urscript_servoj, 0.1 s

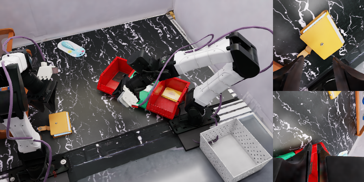R joints 60 59 32 -14 -17 -82, 147 -27 131, 12 76 -64, 44 53 72, 10. L joints -7 86 58 -61 22 30, 213 231 89, -2 -37 -93, -59 -75 31, 50. Camera -579 169 964, 63 -24 -74, -36 -93 0
servoj([1.0497, 1.0234, 0.5506, -0.2519, -0.2920, -1.4375]) # right
rq_move(225) # right
servoj([-0.1269, 1.4938, 1.0149, -1.0679, 0.3840, 0.5203]) # left
rq_move(105) # left

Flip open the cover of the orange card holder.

servoj([1.0518, 1.0566, 0.6131, -0.3658, -0.3039, -1.7152]) # right
rq_move(228) # right
servoj([-0.1098, 1.5488, 1.0418, -1.0608, 0.3662, 0.2835]) # left
rq_move(104) # left
